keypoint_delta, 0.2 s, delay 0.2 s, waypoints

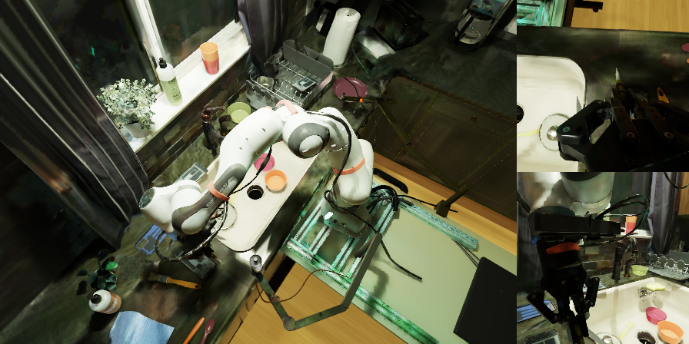R -183 1077 311, 42 89 -20, -52 5 -85, 19. Camera 1182, 0 85 52, 100 0 0

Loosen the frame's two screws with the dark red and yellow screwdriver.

R501482503440522516458520549
